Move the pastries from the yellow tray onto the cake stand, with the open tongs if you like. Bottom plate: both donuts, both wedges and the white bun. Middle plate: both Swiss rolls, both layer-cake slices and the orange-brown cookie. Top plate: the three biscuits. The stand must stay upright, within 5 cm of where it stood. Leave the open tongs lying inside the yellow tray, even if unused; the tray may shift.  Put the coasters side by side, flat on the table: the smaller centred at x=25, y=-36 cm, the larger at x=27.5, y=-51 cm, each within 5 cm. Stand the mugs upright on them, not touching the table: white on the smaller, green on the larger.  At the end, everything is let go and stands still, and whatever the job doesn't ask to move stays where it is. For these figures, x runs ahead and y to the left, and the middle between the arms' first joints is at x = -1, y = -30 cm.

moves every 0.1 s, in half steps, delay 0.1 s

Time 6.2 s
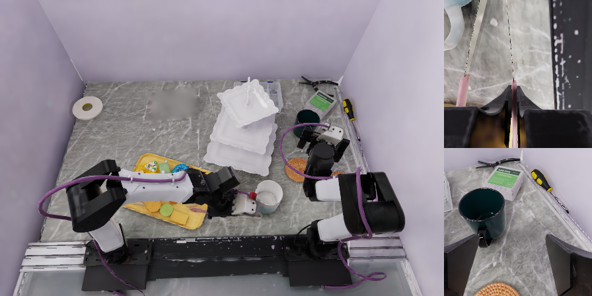C557 R594701391539510592592499461091 L511720325550586495489501401005

L420318520499480492496
L359376532492468499496
L321428537486458505496
L307460538484454503496
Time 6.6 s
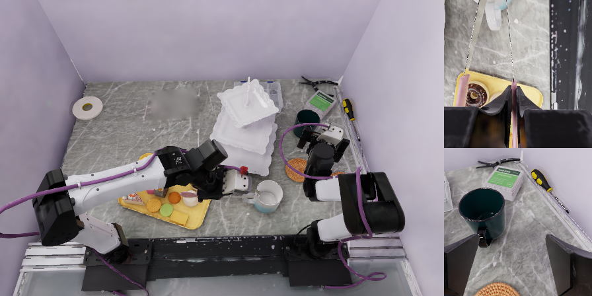C557 R594701391539510592592499461091 L502694331557582502500502400005

L309472538484454501496
L321464541490456495496
L334450546495458490496
L338452545495460488496
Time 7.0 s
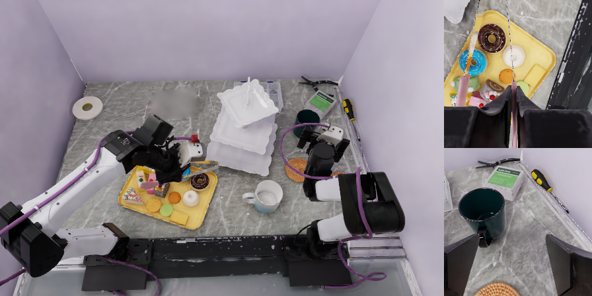C557 R594701391539510592592499461091 L473687342556581515532496405005

L342452545495464486496
L346448545499466484496
L349452541499468484496
L353450540501468484496
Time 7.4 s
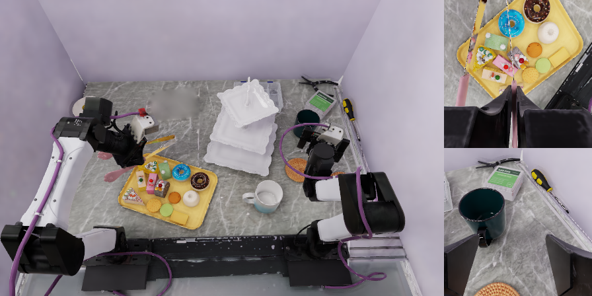C557 R594701391539510592592499461091 L445681353553579530559491420005

L357448540503468482496
L373448537505472484496
L389452534507474484496
L420462522505480486496
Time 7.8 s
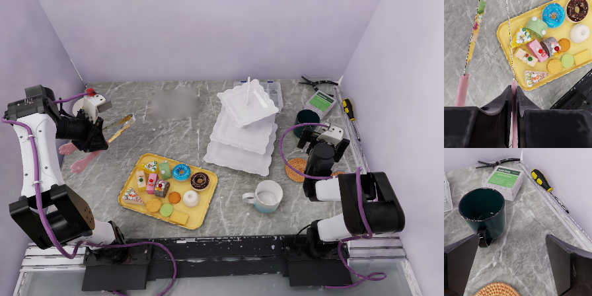C557 R594701391539510592592499461091 L416674363549575544577486438005

L443472516505482486496
L476480504503492490496
L496484498503498492496
L508484495504502494496
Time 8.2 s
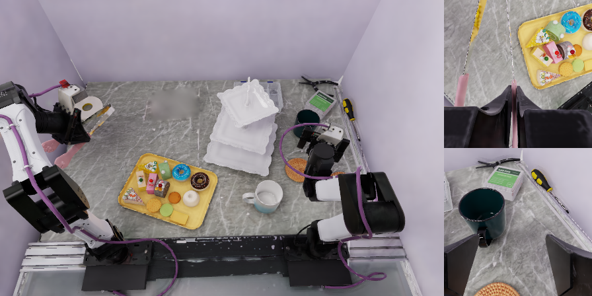C557 R594701391539510592592499461091 L408673365547574548582484445005

L510484495504502494496
L508484495504502496496
L508484495504502496496
L506486496
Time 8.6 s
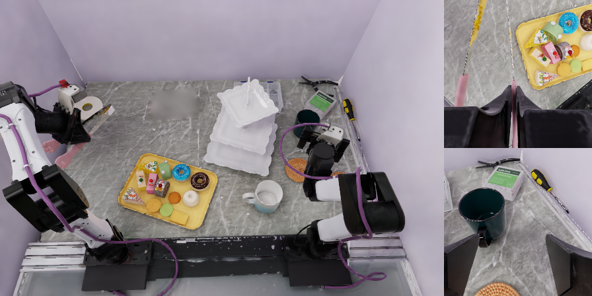C557 R594701391539510592592499461091 L408672365549573548581483444005

L504490496
L502494498
L502496498
L500496500
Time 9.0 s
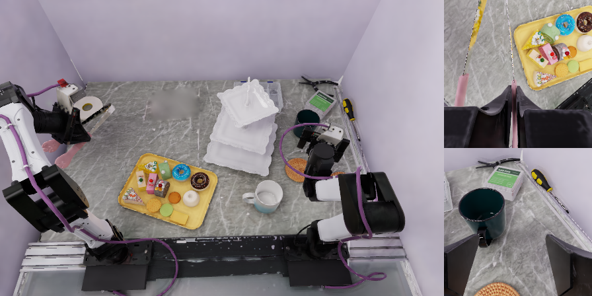C557 R594701391539510592592499461091 L409671365550572549581482444005

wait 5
R500472504502500500500
R498444506506500500500
R488422501502500504500
R478408500498500506500
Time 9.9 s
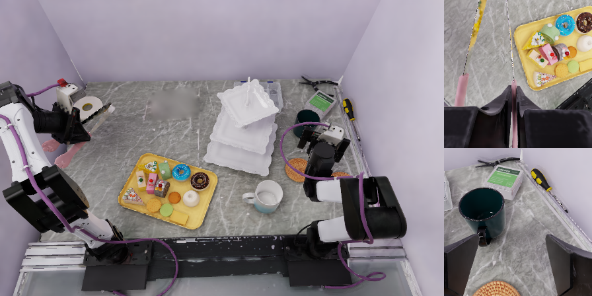C557 R594698391539510592592499461091 L409671365550572549581482444005

R465430489483500511500
R454466477469502512500
R448500466455504515489
R447514458447506516489
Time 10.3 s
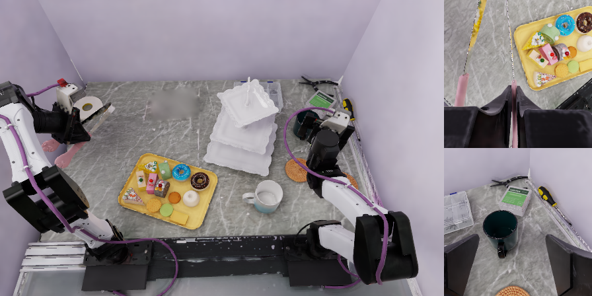C557 R588682392535510593593504464089 L409671365550572549581483444005

R450524448443508516475
R450528440441510514483
R449528426441512514469
R448524416441512514480
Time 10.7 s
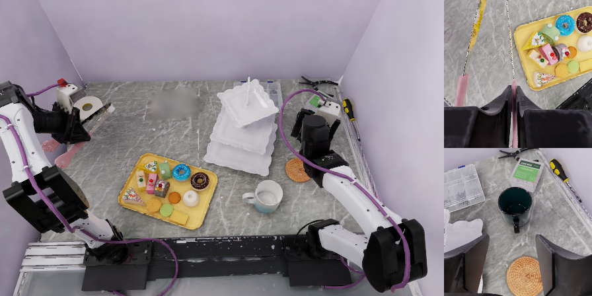C557 R577682388532534589594504465061 L409671365550572549581483444005

R447520400441512516477
R446518386441512516491
R448522362441514516494
R447526344439516514500
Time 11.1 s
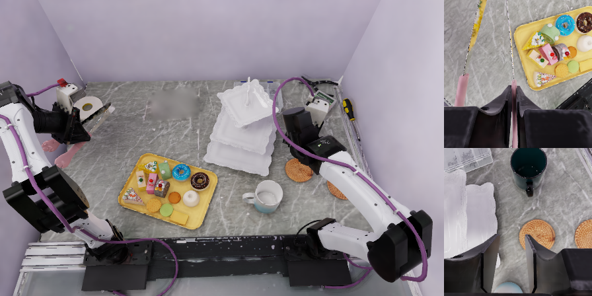C557 R565682377526558578594505465036 L409671365550572549581483444005

R452538324441518514500
R459544315443522514500
R481564314447526512500
R501574322449532512500
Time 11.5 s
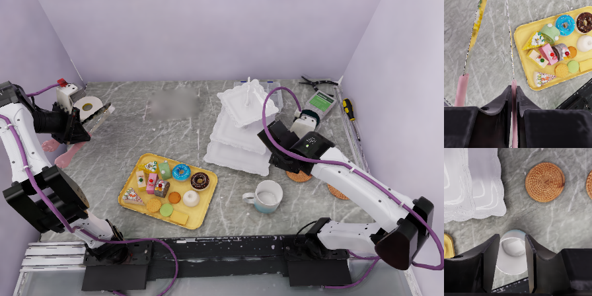C557 R553687355520578560593504463036 L409671365550572549581483444005

R514580363459532509500
R524584393468530506500
R524570440480522501500
R520556471488514499500
